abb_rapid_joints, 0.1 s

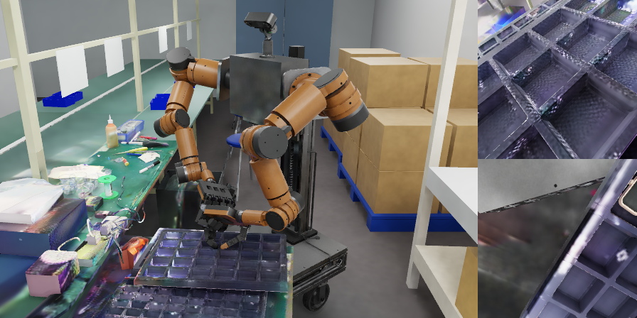R joints 149 -107 -60 35 -49 -56 -26, 366 98 -103, 11 2 -99, -83 -54 -10, 55, tips -96 -74 149, -108 -131 154, -82 -146 151, -38 -91 41, -19 -109 34. L joints -148 -80 -87 -76 -118 -97 50, 500 254 -86, 40 19 -89, 64 -76 13, 7, tips -99 83 140, -86 100 139, -51 98 130, -37 91 41, -19 109 34. Torso joints 518. Base. Camera 1281 1383 766, -58 -74 -34, -79 62 0
T_ROB_R: MoveAbsJ [148.7,-106.6,-60.1,35.3,-49.4,-55.7,-26.3], vmax, fine, tool0;
T_ROB_R: g_MoveTo 55.1;
T_ROB_R: Set_thumb [-96.2,-73.6,149.4];
T_ROB_R: Set_index [-108.0,-130.8,154.4];
T_ROB_R: Set_middle [-82.1,-146.4,150.8];
T_ROB_R: Set_ring [-37.9,-90.6,41.4];
T_ROB_R: Set_little [-19.2,-109.1,34.1];
T_ROB_L: MoveAbsJ [-148.4,-79.7,-86.7,-75.9,-117.7,-97.5,49.8], vmax, fine, tool0;
T_ROB_L: g_MoveTo 6.6;
T_ROB_L: Set_thumb [-99.2,82.9,139.7];
T_ROB_L: Set_index [-85.9,99.6,139.1];
T_ROB_L: Set_middle [-50.5,98.0,130.0];
T_ROB_L: Set_ring [-37.4,90.7,41.2];
T_ROB_L: Set_little [-18.8,109.3,34.0];
Set_torso [518.2];
Set_base [0.0,0.0,0.0];

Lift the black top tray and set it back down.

T_ROB_R: MoveAbsJ [147.9,-104.7,-52.2,37.5,-54.9,-54.3,-30.4], vmax, fine, tool0;
T_ROB_R: g_MoveTo 54.2;
T_ROB_R: Set_thumb [-96.2,-74.2,148.8];
T_ROB_R: Set_index [-108.4,-131.4,154.6];
T_ROB_R: Set_middle [-82.5,-146.9,150.8];
T_ROB_R: Set_ring [-37.9,-90.8,41.9];
T_ROB_R: Set_little [-19.2,-109.3,34.4];
T_ROB_L: g_MoveTo 6.0;
T_ROB_L: Set_thumb [-99.3,83.3,139.2];
T_ROB_L: Set_index [-86.3,100.1,139.2];
T_ROB_L: Set_middle [-51.0,98.7,130.6];
T_ROB_L: Set_ring [-37.2,90.8,42.0];
T_ROB_L: Set_little [-18.7,109.4,34.5];
